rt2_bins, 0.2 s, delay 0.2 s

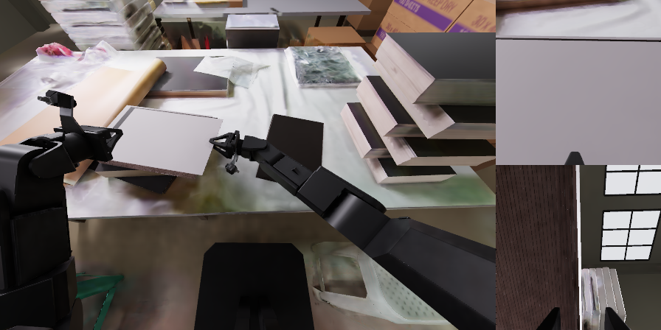R 567 155 133, 19 98 1, 1 -1 100, 23. L 496 371 262, 86 -13 -50, -16 -99 -1, 0. Base. Camera 216 27 564, 52 1 -86, 1 -100 -1

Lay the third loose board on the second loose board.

0 128 128 128 128 128 128 195 128 128 128 128 128 128 254 128 128 128
